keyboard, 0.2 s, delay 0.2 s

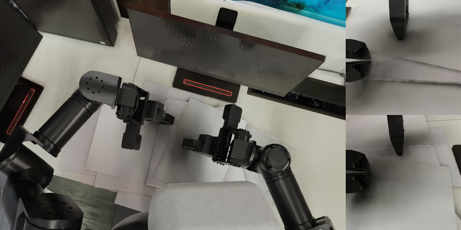R 37 1101 139, -55 82 15, 79 57 -23, 0. L -9 1106 215, 46 88 -9, -86 47 18, 0. Camera 1129, 0 98 21, 100 0 0

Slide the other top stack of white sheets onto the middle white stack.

R> d1 f1
